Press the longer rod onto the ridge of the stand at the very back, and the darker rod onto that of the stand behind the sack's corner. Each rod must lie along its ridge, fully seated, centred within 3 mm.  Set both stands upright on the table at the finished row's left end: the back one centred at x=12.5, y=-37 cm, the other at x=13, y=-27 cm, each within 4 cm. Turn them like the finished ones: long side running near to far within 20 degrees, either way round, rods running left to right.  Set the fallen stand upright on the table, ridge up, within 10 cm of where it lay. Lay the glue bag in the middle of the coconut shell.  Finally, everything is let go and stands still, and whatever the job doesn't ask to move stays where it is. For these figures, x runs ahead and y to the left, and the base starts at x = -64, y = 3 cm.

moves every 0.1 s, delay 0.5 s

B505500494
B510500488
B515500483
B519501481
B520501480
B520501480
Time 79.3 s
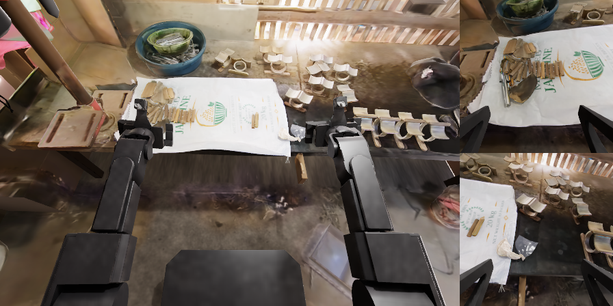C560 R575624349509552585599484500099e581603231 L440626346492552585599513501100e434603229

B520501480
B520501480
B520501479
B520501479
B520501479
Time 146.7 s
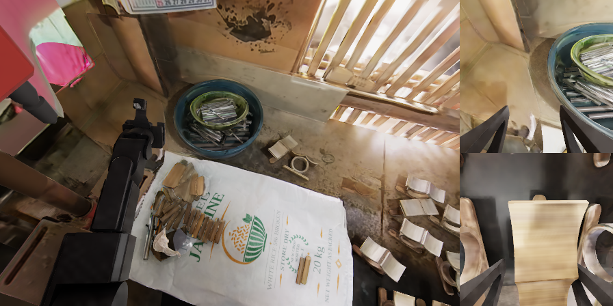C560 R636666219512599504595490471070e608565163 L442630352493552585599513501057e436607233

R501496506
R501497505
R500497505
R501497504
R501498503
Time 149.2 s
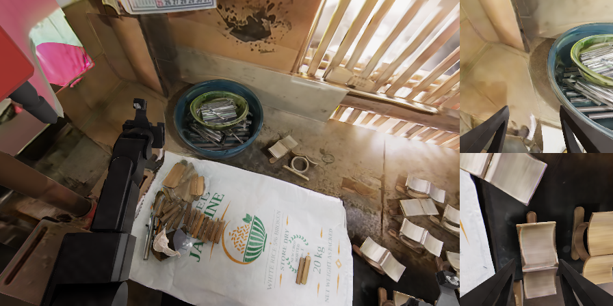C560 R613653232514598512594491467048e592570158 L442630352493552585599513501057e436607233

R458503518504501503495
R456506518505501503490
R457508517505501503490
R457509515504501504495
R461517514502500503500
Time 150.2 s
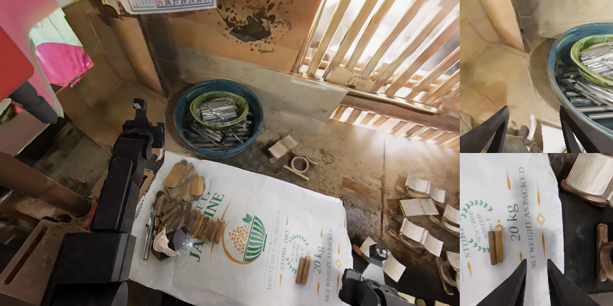C560 R579655249512596526593498463023e570584162 L442630352493552585599513501057e436607233

R484523497497499502500e506507510
R484520498497500502500e508507509
R486517498498498502500
R492514497
R491514496
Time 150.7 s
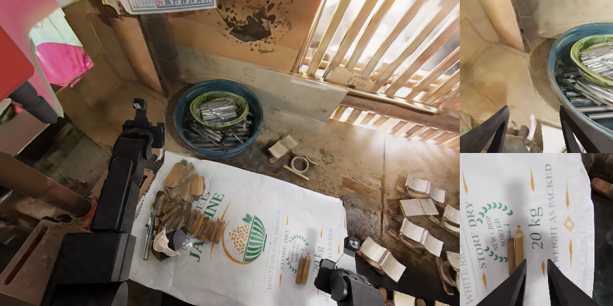C560 R571663253512596527593499463023e567589168 L442630352493552585599513501057e436607233

R490513497e508504506
R490513497e509504506
R491512497498497501500
R494510495
R494507495
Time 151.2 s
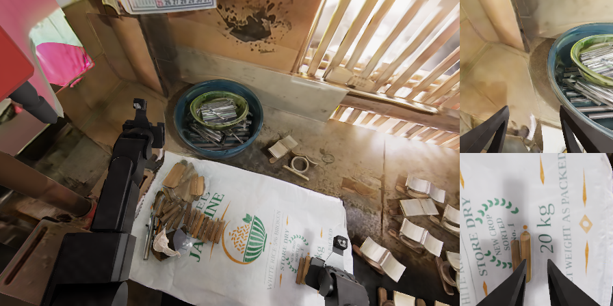C560 R567669254511596526593499462023e568592171 L442630352493552585599513501057e436607233

R494505496
R495505496
R495505496
R495505496
R496504496
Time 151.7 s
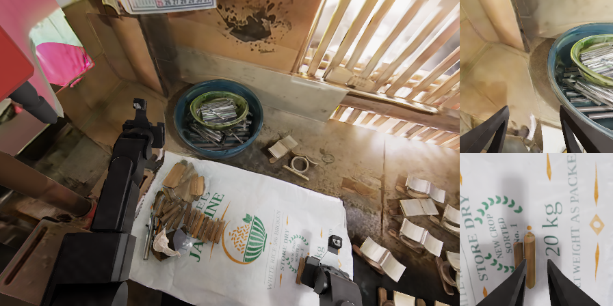C560 R566672255511596526593500462023e570593173 L442630352493552585599513501057e436607233

R498502498
R499502499
hold
hold
hold
hold
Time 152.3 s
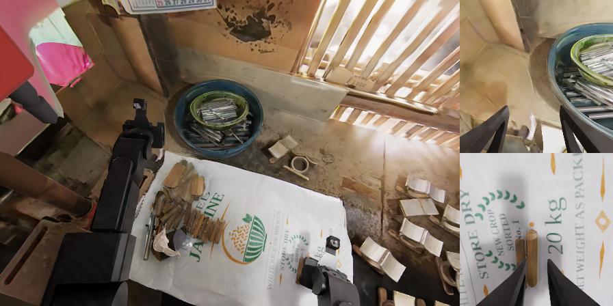C560 R565673254510596525593500463023e570593173 L442630352493552585599513501057e436607233

R499503500
R498505499
R498505498
R497505498
R497506499
R497507500e507503505
R497506500e508503505
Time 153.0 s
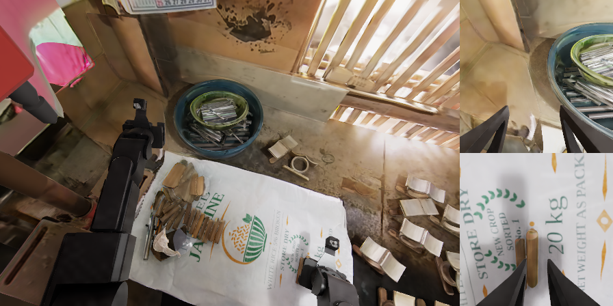C560 R564673254510596525593500463023e570593174 L442630352493552585599513501057e436607233

R500504500
R501502499
hold
hold
hold
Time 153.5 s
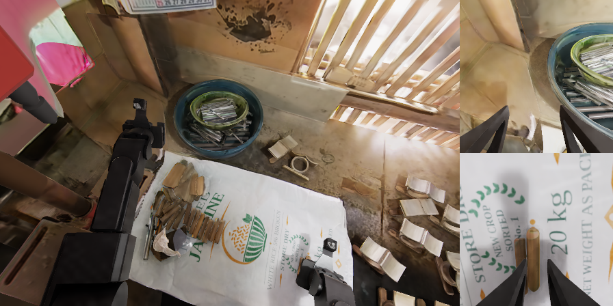C560 R564676253510596525593500463023e571594174 L442630352493552585599513501057e436607233

R500501500
R500503500
R499504500
R499504500
R499503501
R498503501
R497503501
R497504500e504502504
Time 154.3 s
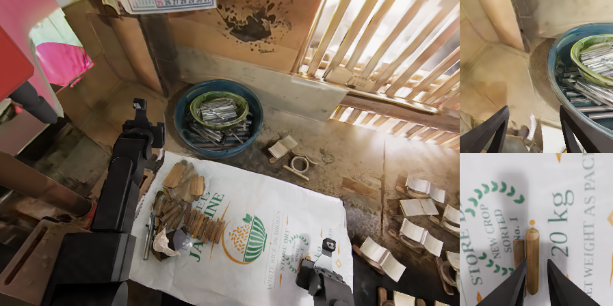C560 R564677253510596525593500463023e572594175 L442630352493552585599513501057e436607233

R497505499e506502504
R497507499
R497508498
R497510498
R497509498
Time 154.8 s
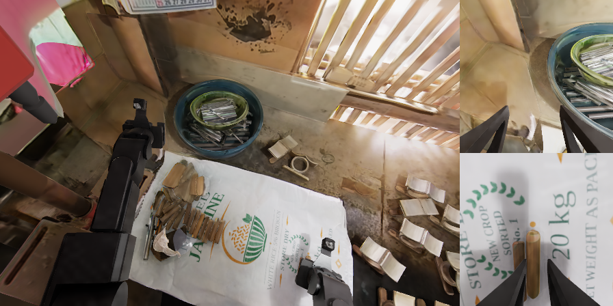C560 R564678254510596525593500463023e572595176 L442630352493552585599513501057e436607233

R497509496
R498504498
R498504497
R498504497
R498504497
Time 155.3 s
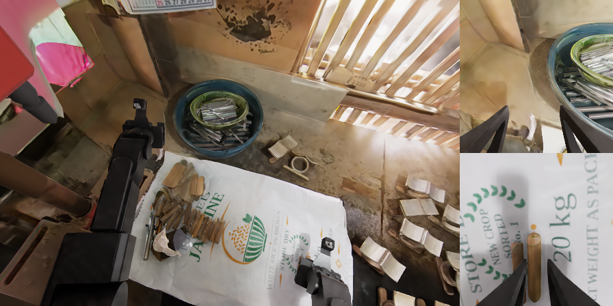C560 R564679254511596526593500462023e574595177 L442630352493552585599513501057e436607233

R498504497
R498504497
R498504497
R498504497
R498503497
R498502497
R498502498499501500477
R498502498500501500477
R500502498500500500487
R499502497499500500487
R500502497499501500487
R500491497
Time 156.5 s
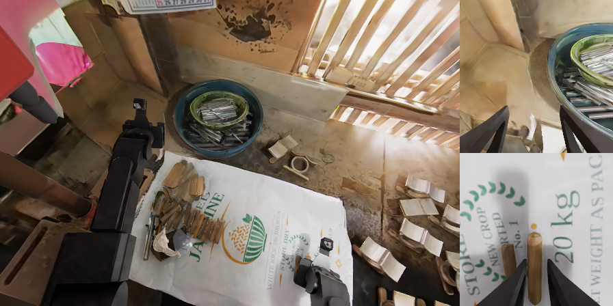C560 R563679254510596526593500463019e574595177 L442630352493552585599513501057e436607233

R500480497
R499469502
R498465503
R498476503
R498487503
R499494500
R499495499
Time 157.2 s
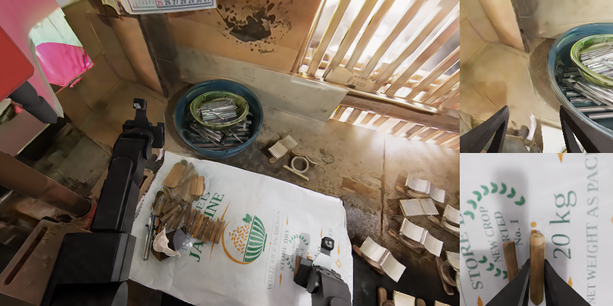C560 R564676254511596524592499462014e574595177 L442630352493552585599513501057e436607233

R499495500
R500497500
R500498500
hold
Re505500501
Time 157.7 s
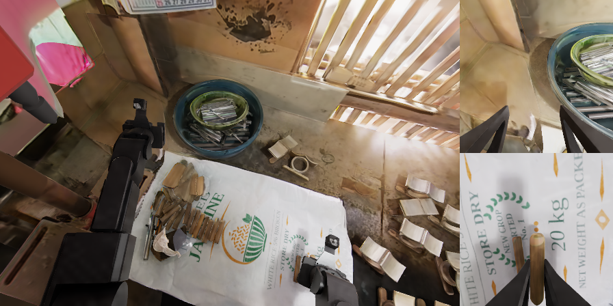C560 R563670254510596525592500462014e574593174 L442630352493552585599513501057e436607233

Re505500502
hold
hold
hold
R508489498500492500490
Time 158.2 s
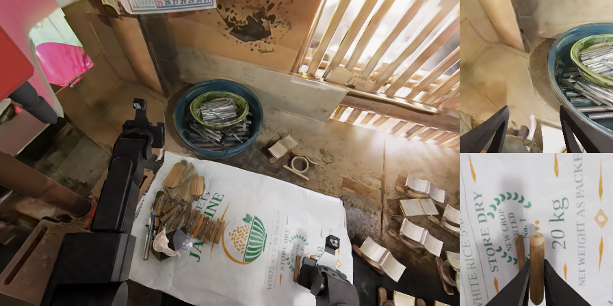C560 R563669254510596526592500462014e574593174 L442630352493552585599513501057e436607233

R516478495500484500490
R524471492501480498490
R522472491501480499490
R518473493502480500490
R521473492501480499490
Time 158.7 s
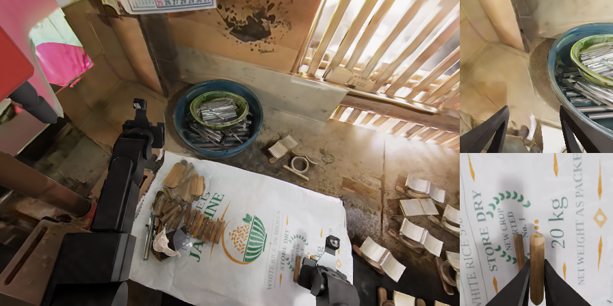C560 R563668254509596526593500464014e577592174 L442630352493552585599513501057e436607233

R524477490500481499490
R527479492501481499490
R535483490501481498490
R539486488501481498490
R527493491500489497490
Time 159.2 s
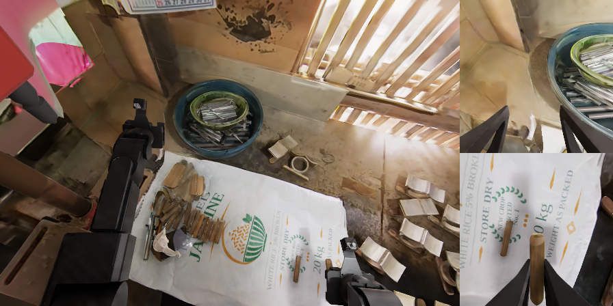C560 R571656250500596528600501498014e599580171 L442630352493552585599513501057e436607233

R529498490500490497490
R529499488501487500490
R537502485498489496490
R540505485498490495490
R535504486500487498490
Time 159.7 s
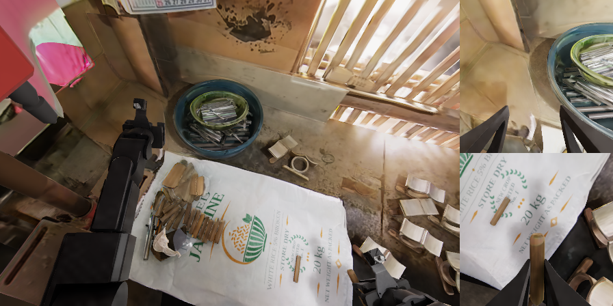C560 R583648244490596527595501532014e622561175 L442630352493552585599513501057e436607233

R538505484497489496490
R541505486498489495490
R539503487501486498490
R538504484498488496490
R542505486498489495490
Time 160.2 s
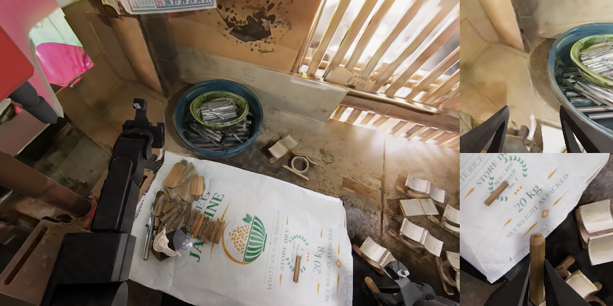C560 R592646240482594527586502551014e633548180 L442630352493552585599513501057e436607233

R539503487500486497490e509482515
R539504485498489495490e508485512
R540504488499490496490
R539502487501486498490
R540503487499489495490
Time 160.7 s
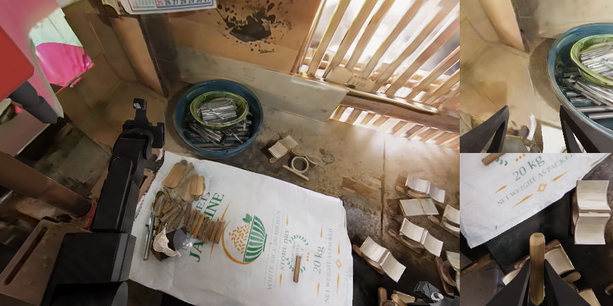C560 R606646234477595522572501570014e642535190 L442630352493552585599513501057e436607233

R538503488499490495490
R532501489500489498490
R535502488499491497490
R529502491499493496490e501498503
R522505492499495497490e500502499
